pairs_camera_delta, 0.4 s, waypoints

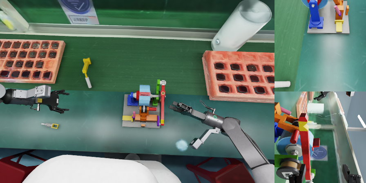R 165 64 652, -92 -37 13, -1 -31 -95, 69. L -346 50 702, 57 16 81, 7 97 -24, 70. Camera 841, 0 -33 -94

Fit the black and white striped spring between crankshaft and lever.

R: position x=+0 y=+0 z=+0 grip=+1 | L: position x=-164 y=+80 z=+66 rotation rx=-1.8 ry=-15.7 rz=+13.8 grip=-1
